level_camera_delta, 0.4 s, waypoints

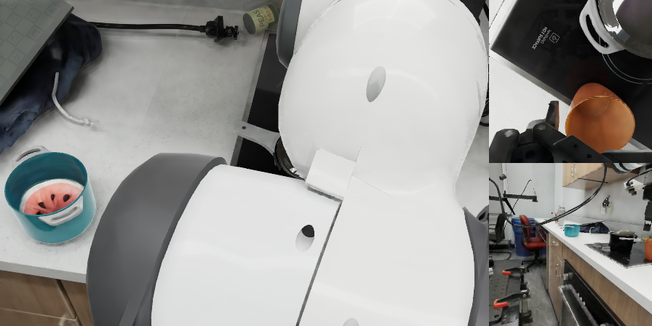R 190 635 590, 0 100 1, -41 -1 91, 88. Camera 755, -2 76 65, 100 3 0

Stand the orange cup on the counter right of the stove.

R515546507499504501500
